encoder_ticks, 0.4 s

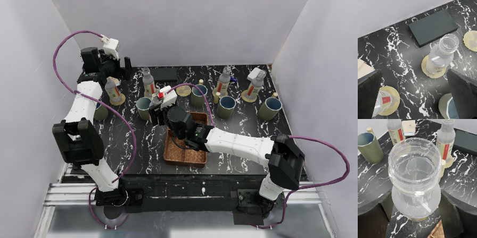R joints 63 100 73 17 26 8, 309 140 245, 80 59 -15, 59 -81 -6, 60. L joints 7 103 92 -13 28 12, 528 307 250, 86 -36 -37, -38 -93 1, 90. Camera -98 44 853, 50 1 -86, 1 -100 -1
2765,3185,2884,2245,2340,2143,60,2130,3222,3093,1898,2363,2185,90

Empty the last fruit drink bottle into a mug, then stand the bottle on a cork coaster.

2700,3255,2951,2295,2460,2230,19,2130,3222,3093,1898,2363,2185,90
